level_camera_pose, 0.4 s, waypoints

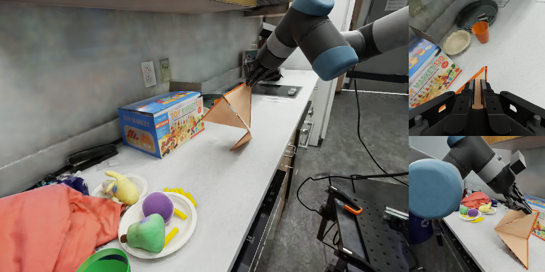R 152 156 698, -30 71 64, 95 30 11, 8. Camera 402, -2 46 89, 100 5 0
R538539425470571564595530511008

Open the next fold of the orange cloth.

R540528416464556575592535518000
